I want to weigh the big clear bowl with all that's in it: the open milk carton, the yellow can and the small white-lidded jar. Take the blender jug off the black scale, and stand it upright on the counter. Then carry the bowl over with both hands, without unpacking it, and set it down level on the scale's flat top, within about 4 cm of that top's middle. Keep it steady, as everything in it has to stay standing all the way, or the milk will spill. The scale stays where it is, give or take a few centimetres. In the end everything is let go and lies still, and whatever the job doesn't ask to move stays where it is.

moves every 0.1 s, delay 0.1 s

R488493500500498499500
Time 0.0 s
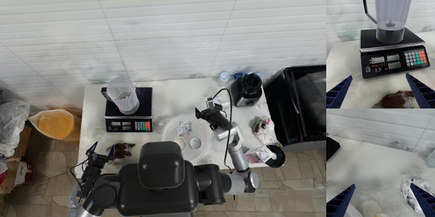C570 R564781359472556578594498535104e603755247 L412785299519528594598496481104e402721181

R477486500499495499500
R462476499499491498492
R455472499499490497492
R451469498500488497489
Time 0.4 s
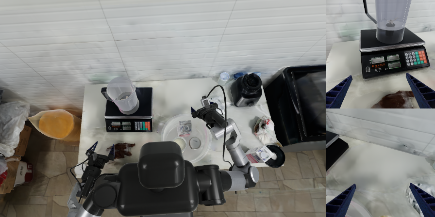C570 R553774358467559574591497542099e603753254 L412785299519528594598496481104e402721181

R451470498500487497493
R458475498499489497490
R465479498499491497493
R468481498500491497500
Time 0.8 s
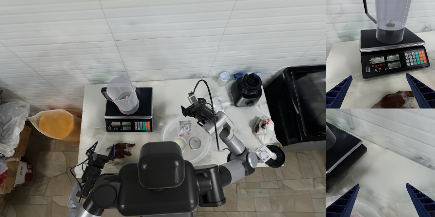C570 R535763357458561567582495556086e602748270 L412785299519528594598496481104e402721181

R481489499500495499500
R482490498499495499493
R474487496498492498493
R467482497499491498500
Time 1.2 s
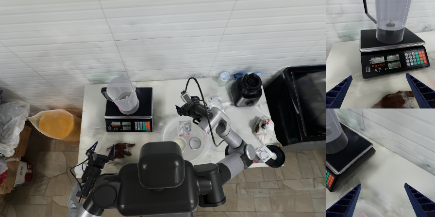C570 R525758356453563562576493564080e598744280 L412785299519528594598496481104e402721181

R480489499500495498500
R480490498500494498493
R474487497499492498493
R468483496499490498500
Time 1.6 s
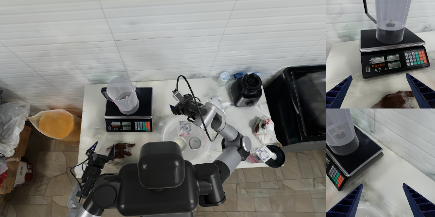C570 R515753355449565556569492572074e593740289 L412785299519528594598496481104e402721181

R481490498499494498500
R481490498499495498493
R473488496498492498493
R466484495499490498500
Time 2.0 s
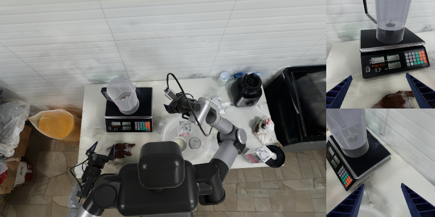C570 R505747354446568550561491579068e587735297 L412785299519528594598496481104e402721181

R481491498500495498500e491483512
R480492498499494498493e491481512
R473490497499492497493
R466486496499491498500
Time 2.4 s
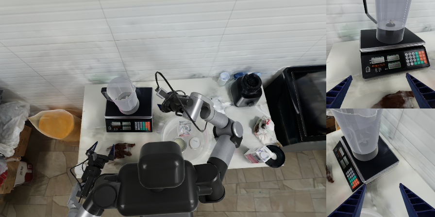C570 R494743352443570543552490585062e580728304 L412785299519528594598496481104e402721181

R480493497499494498500
R480494499499495498495
R472492498499493498495e479481511
R465489496499491498500e475478511
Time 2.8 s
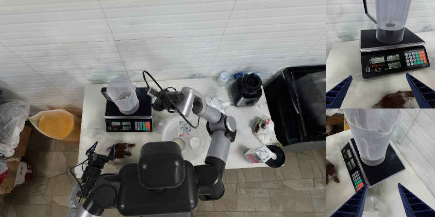C570 R483739351440572536542490590057e571723309 L412785299519528594598496481104e402721181

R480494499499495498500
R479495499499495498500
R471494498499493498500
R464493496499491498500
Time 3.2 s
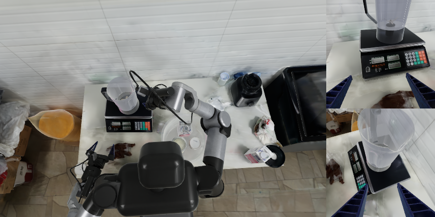C570 R472736350439574529533490594055e563717312 L412785299519528594598496481104e402721181

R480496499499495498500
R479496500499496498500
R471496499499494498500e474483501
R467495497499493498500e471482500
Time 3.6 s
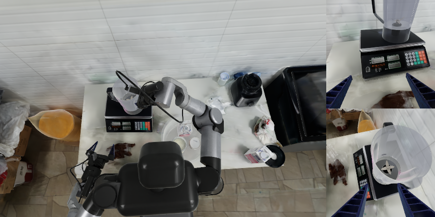C570 R461734349439576522523490597055e552712314 L412785299519528594598496481104e402721181

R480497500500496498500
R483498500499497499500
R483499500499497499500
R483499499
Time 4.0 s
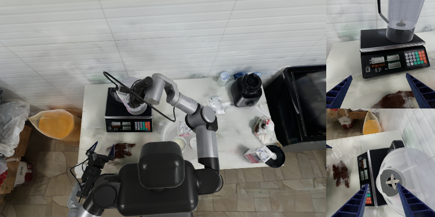C570 R452732349439577518516491598055e543707314 L412785299519528594598496481104e402721181

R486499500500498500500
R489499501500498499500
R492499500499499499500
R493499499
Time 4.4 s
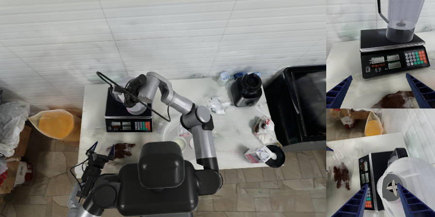C570 R446732349439578516514491599055e537705313 L412785299519528594598496481104e402721181

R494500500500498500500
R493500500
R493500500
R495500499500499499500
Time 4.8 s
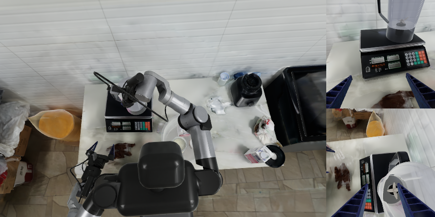C570 R444732349439578514512491599055e534704312 L412785299519528594598496481104e402721181

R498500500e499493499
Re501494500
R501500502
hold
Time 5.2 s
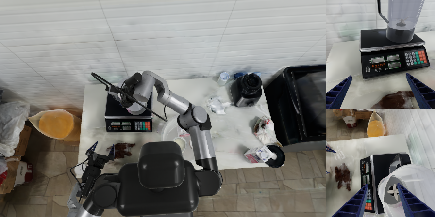C570 R443732348440579514511491599055e534702312 L412785299519528594598496481104e402721181

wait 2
R505509504500500500494
R509519506500500500494
R509531506
R505533504
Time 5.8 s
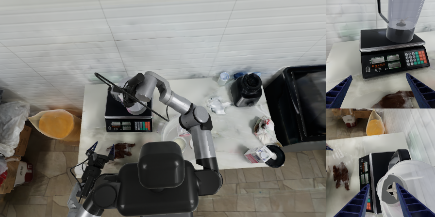C570 R445737350439578514511491599050e536705313 L412785299519528594598496481104e402721181

R503523502
R501515500
R499512500
R500509500500500500460
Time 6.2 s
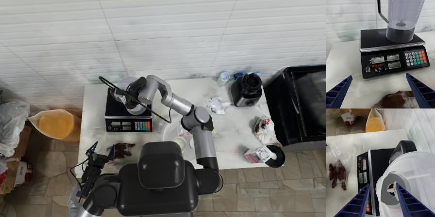C570 R446745351440578514511491599050e538711313 L412785299519528594598496481104e402721181

R500504499500500500460
R500501499500500500463
R500501500500500500482
R500501500500500500493
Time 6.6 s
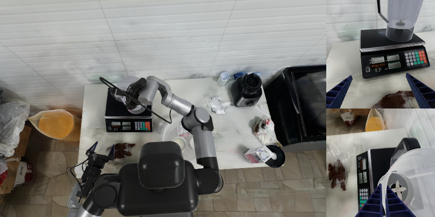C570 R446746351439578514511491599007e539712313 L412785299519528594598496481104e402721181

R500501499500500500494
R500501499500500500494
R499495499503500500494
R500488500506500499494
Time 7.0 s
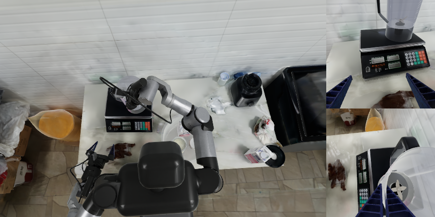C570 R446746351440578515512491599006e539712313 L412785299519528594598496481104e402721181

R500477501508499499494
R499468502510499500494
R498477502507500501493
R499488502503500501493
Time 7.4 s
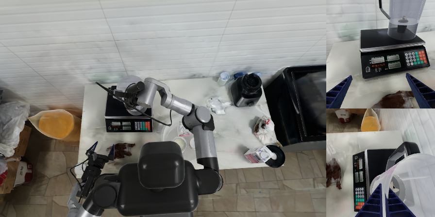C570 R446740351441578521511482598007e539708313 L412785299519528594598496481104e402721181

R500495501
R499495502
R499494502
R499494501
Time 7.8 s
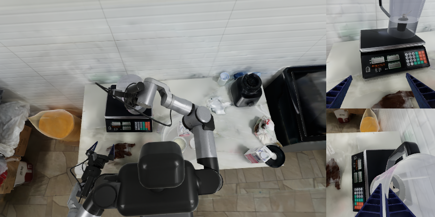C570 R446739351441578522511481598007e539708313 L412785299519528594598496481104e402721181

R499495501
R499497501
R500498501
hold
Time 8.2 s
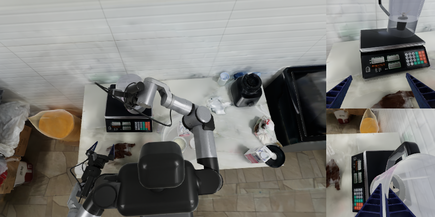C570 R446738351441577522511480597007e540707313 L412785299519528594598496481104e402721181

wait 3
R510500505500502500493
R520500509500503500493
R529501514500505499493
R532501513499505499493
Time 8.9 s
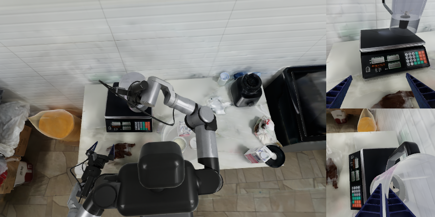C570 R451737354441577525514479597007e544708314 L412785299519528594598496481104e402721181

R533500514499505500493
R533501514499506500493
R532501513499506500493
R532501513499506500493
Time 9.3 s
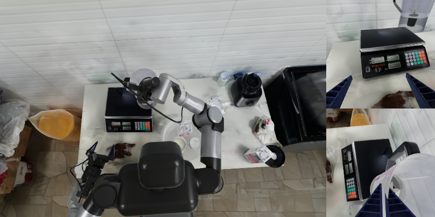C570 R465737360444577529522480596007e553709314 L412785299519528594598496481104e402721181

R533501514500507499493
R533501513499507499493
R532501513499507500493
R533502514499507500493
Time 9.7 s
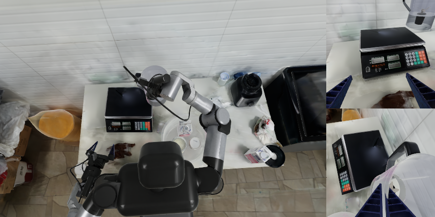C570 R478737366447578534531480593007e561709313 L412785299519528594598496481104e402721181

R533504514500507499493
R533504514500507499493
R532507513499507500493
R532509514499507500493
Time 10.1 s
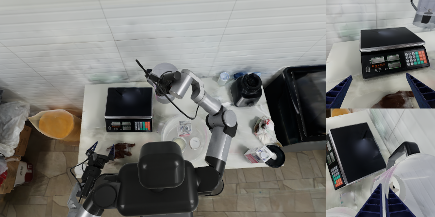C570 R492738372452578539540480589007e569710311 L412785299519528594598496481104e402721181

R532511514499507499493
R531513514500507499493
R530516514500507500493e513513494
R530517512499507500493e512514494
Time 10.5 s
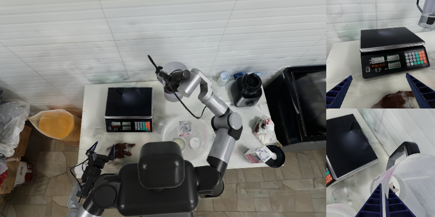C570 R505742378456578544549480585007e576712309 L412785299519528594598496481104e402721181

R528519511499507500493
R528521512499507500493
R528522511499506500493
R528522512499506499493
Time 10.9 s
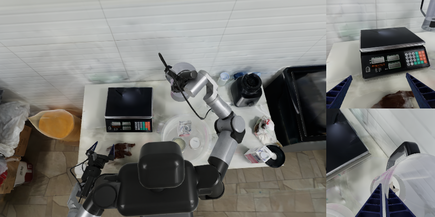C570 R516750383461579547557480580007e581717306 L412785299519528594598496481104e402721181

R529522512500506499493
R527522511500506500493
R527525510499504500493
R525526511499503500493
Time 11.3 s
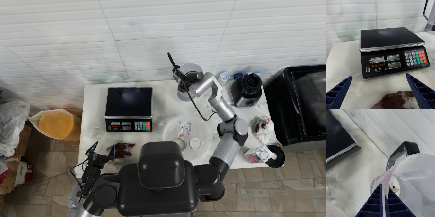C570 R527759388465579551562479575007e585721304 L412785299519528594598496481104e402721181

R523525509499503500493
R515516505
R508515502
R504517502
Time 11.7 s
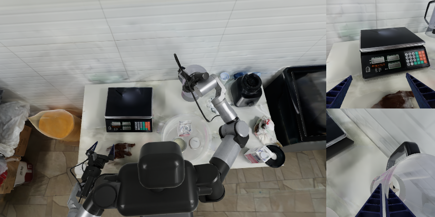C570 R535767392466579551564480574007e587724302 L412785299519528594598496481104e402721181

R504519501
R502516500
R502513500
R502511499
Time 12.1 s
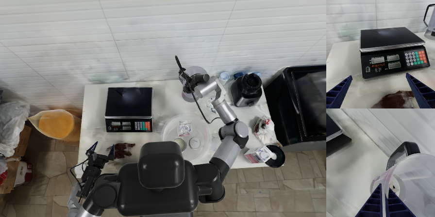C570 R536772392466579551564480574007e587726301 L412785299519528594598496481104e402721181

R501510499
R501509499
R501509499
R501510500
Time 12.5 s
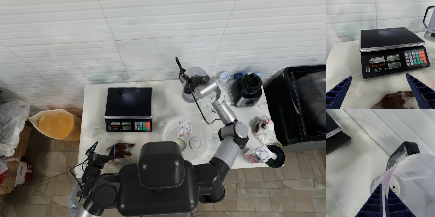C570 R537775393466579551564480574007e587728300 L412785299519528594598496481104e402721181

R500508500
R500506498
R501505497
R501505497
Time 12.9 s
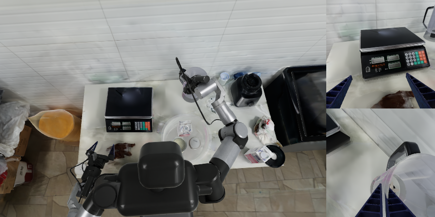C570 R537776393466578552564479574007e587728300 L412785299519528594598496481104e402721181

R501505497
R501505497
R501505498
R501505498
R501504498
R500503498
R500503498
R500503499499500500538
R500503499499500500538
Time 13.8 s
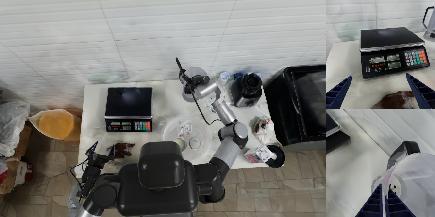C570 R537776393466579552564480574011e587728300 L412785299519528594598496481104e402721181

R499501499499500500529
R499499500500500500510
hold
hold
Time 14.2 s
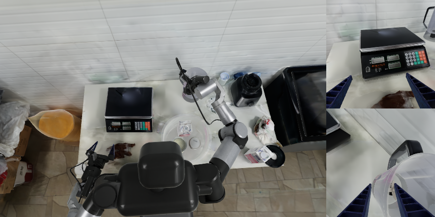C570 R537777392466579551565480574044e587728300 L412785299519528594598496481104e402721181

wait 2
R503489495 L507501501499501497500
R506479490 L513502502498501495500
R510472486 L518502504497501493492
R511472482500501502500 L520502504497502491492
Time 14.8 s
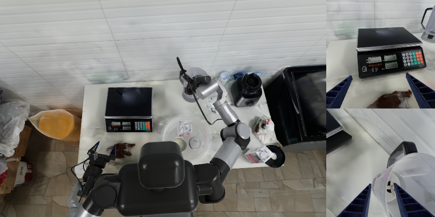C570 R539771390466579551565480574044e590726299 L415785299521529593598491481102e401721182

R512472481 L520502504497502491495
R511484477497505508500 L522503504496502490493
R509495472495508514500 L525503504496503488494
R510505471495509515500 L525503504496503488491
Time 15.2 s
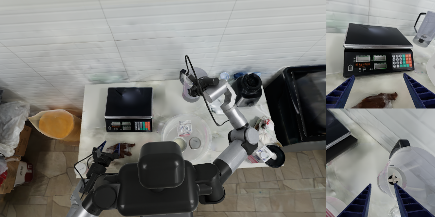C570 R542763381461577551570489571044e598723292 L424787301528531591595476479092e397722185

R509508472495509515500 L524503504495503488494
R508510472495509516500 L524502504495503487491
R508509473495510516500 L524503504496503487494
R509509474495509516500 L523503504496503488491
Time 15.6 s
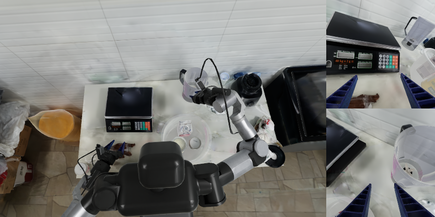C570 R545765369451570551579512560044e608727279 L434788302537531588588457478082e392724190

R510508474495509516500e513515462 L522503504495503488494
R512508474495510516500e510516460 L521503504495503488491
R510507474496509516500 L521504503495503488494
R512506475496509516500 L521503503495503488491
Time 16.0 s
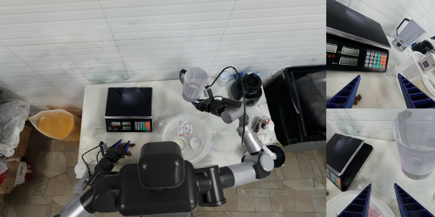C570 R549768359442561554581535548044e613732263 L443789304546529584577440479071e387728196

R513505475496509516500 L521502504496502488494
R515505475496509517500 L520502504496502487492
R515505475495508517500 L520503503495503487494
R517504475495509517500 L521504503495503488492
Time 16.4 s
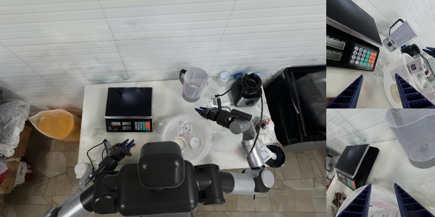C570 R553770348435548559574557535044e612740246 L451790305553526580564425481061e384732203

R518503475496509517500 L521503504496503488494
R519504474496508517500 L521502504496503488492
R520503474496508517500 L521503503496503488495
R522503473495508517500 L521503503495503487493
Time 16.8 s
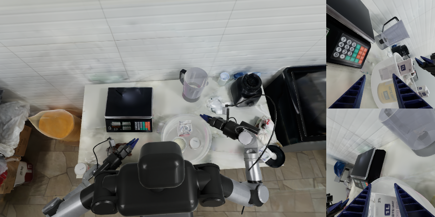C570 R560771338431534564560576524044e606747230 L460791307561521577549414484052e382737211

R523503472495508517500 L521503504495502487495
R525503473496507516496 L521502504496502488493
R525504472496506516500 L521503504496503489495
R518504482497505511500 L514502503498502493500
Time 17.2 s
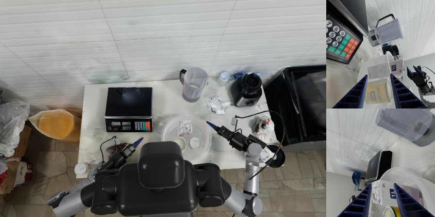C570 R568771326430521569541590514042e599751219 L469792308567514573532406490043e382743218

R518508482497504510500 L513501503498501493500
R520509477497503512500 L517502503496502491500
R521511479496504511500 L516502503497502492500
R519516482497503510500 L515502502498501493500
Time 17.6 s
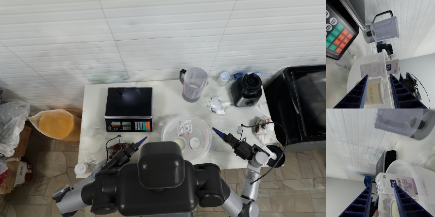C570 R575774317431512571525596509041e595753215 L475793309570510571520402493042e384748223

R519523482497503511500 L516502502497501492500
R518526483496503512500 L516502503497502492500
R511517489497502508500 L511501502498502495500
R507516496498501505500 L509501502499501496500
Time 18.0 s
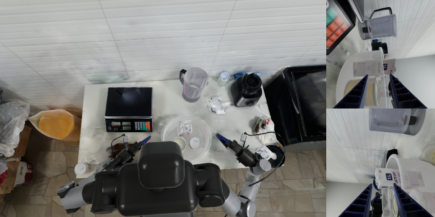C570 R582782310432505573511599504041e593755216 L481794310572505569510401497042e386753227

R504517498499500504500 L510501502499501496500
R504518499498501504500 L510501502499501496500
R504515499499501504500 L508500501499500497500
R503512499499500503500 L506501501499500498500
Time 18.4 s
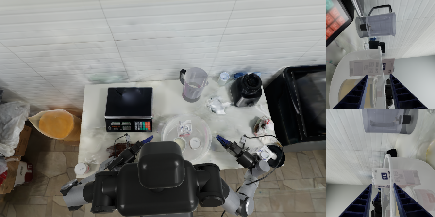C570 R584788309432502574505600502041e593758220 L484794311573502568505400498042e388756229

R502509499 L505501500499501498500
R502507499499500501500 L504501501
R501506499499500502500 L504500501500500498500
R501506499 L504500500
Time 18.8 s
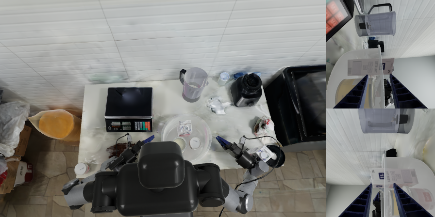C570 R584792309432501574502600501041e593759223 L486794311573501568502400499042e389757230

R502506500 L504500500499500499500
R502506500499500501500 L503500501499501499500
R501505499 L503500501
R501503499
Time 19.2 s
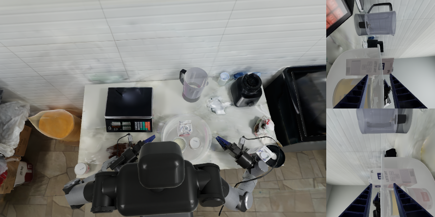C570 R585794309433500574500600500041e594760225 L487794311574501568501400500042e390758231

hold
hold
hold
R493499499 L508498499
R485498500 L516496499
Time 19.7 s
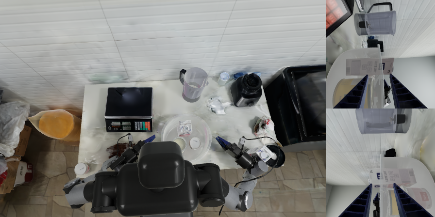C570 R585794309433500574500600500041e593760225 L488794311574501567501400500042e391759231

R477497499500500501492 L524495498500500499491
R475497499500500501492 L525496499500499499491
R482499499500500500495 L518497499500499499495
R490499499 L509499500
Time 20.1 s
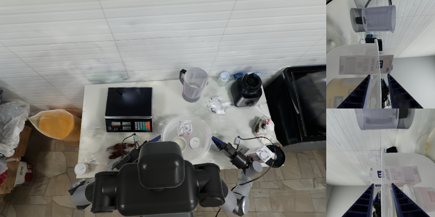C570 R576793309433500574500600500034e589761219 L497793311574500568499400500034e396763229

R493500499 L506501500
R496500499500500500466 L503501500500500501466
R498500500500500500466 L501501500500500501466
R500500500500500500480 L500500500500500500481
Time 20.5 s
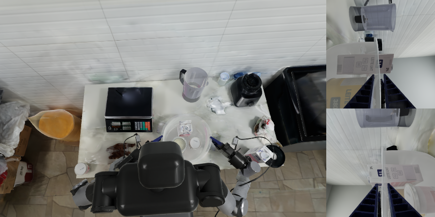C570 R574793309433500574500600500012e588761218 L499793311574500568500400501012e398765228

R500498500501500501495 L500496501
R500498500501500501495 L500496501
R500498500500500500495 L500496501
R500496500 L500493501
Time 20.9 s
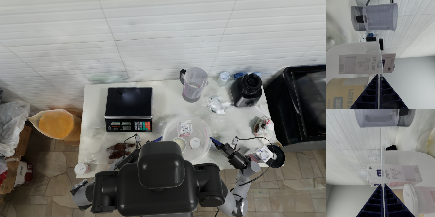C570 R574794309433500574500600500005e588761218 L499794310574501568500400501005e398765228

R500494500 L500491501
R499489501 L499486501
R499484501 L499482502
R499481501 L499478502
